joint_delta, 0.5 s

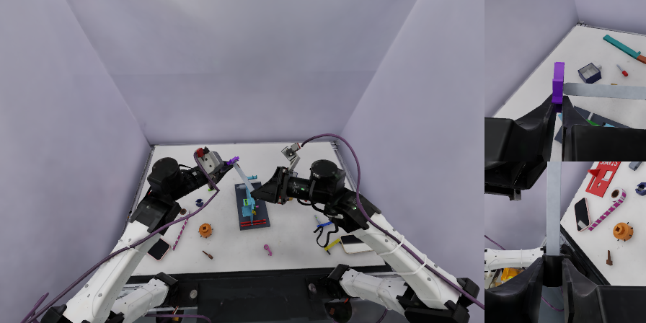R joints 37 67 74 -22 -28 46, 215 -11 382, 39 89 -23, 47 -41 -78, 20. L joints -27 66 69 -5 31 16, 302 68 407, 54 -84 -3, -81 -52 -28, 8. Camera -55 41 878, 62 -2 -79, -4 -100 0

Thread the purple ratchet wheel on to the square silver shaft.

R504498498512509500487 L530523517496548499492
